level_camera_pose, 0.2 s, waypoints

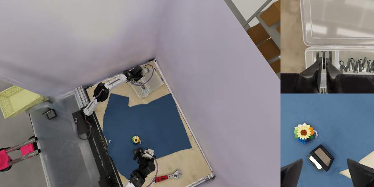R 26 1173 -190, 14 77 62, 94 9 -32, 89. L -13 1293 455, 44 85 29, 55 0 -84, 7. Camera 1313, 0 97 23, 100 0 0
R506793203514577562594509468089 L497823364544585529555500416007

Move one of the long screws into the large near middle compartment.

L497823364544585529555500416000
